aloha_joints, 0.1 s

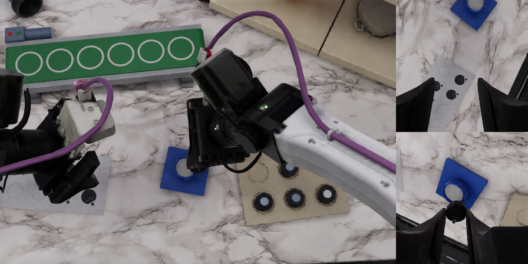R joints 43 107 76 -33 -9 33, 272 12 73, 20 41 -89, 23 -90 -36, 28. L joints -11 68 48 -40 35 40, 241 181 129, 28 -63 -72, -89 -46 6, 55. Camera 23 18 853, 35 0 -94, 3 -100 1
[-0.193, 1.193, 0.835, -0.696, 0.610, 0.707, 0.64, 0.743, 1.867, 1.323, -0.580, -0.155, 0.578, 0.33]

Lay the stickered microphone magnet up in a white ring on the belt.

[-0.252, 1.155, 0.724, -0.401, 0.754, 0.565, 0.65, 0.654, 1.747, 1.171, -0.356, -0.415, 0.632, 0.20]
